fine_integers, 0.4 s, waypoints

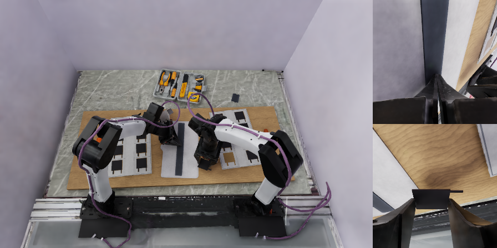R 178 -92 59, -1 -1 -100, -37 -93 1, 43. L 280 18 33, 8 -71 -70, 3 -70 71, 0. Camera -164 10 964, 50 -2 -86, -1 -100 2
17765,-9166,5882,30741,-5872,-98,4341,28028,1771,3281,23478,816,804,0

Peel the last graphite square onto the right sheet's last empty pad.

19753,-15184,6954,29717,-10302,138,3326,27850,2150,2506,23755,1061,569,0
